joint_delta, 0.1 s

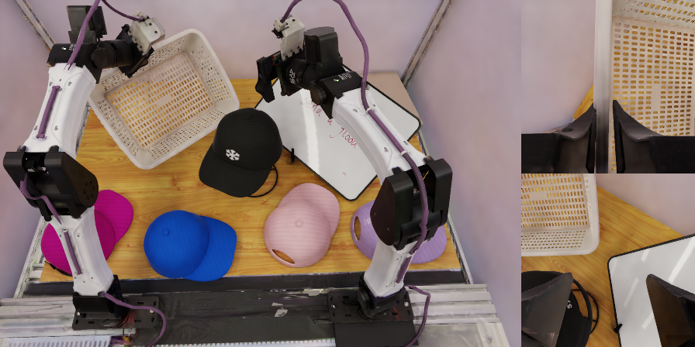R joints 18 106 99 -19 -20 -5, 501 -88 277, 70 58 -41, 61 -79 -6, 85. L joints -2 124 130 -42 22 53, 592 250 272, 74 -39 -54, -66 -54 -51, 13. Camera -84 -48 847, 49 0 -87, -3 -100 -1

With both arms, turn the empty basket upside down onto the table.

R516536537560520519500 L465458464559512513487
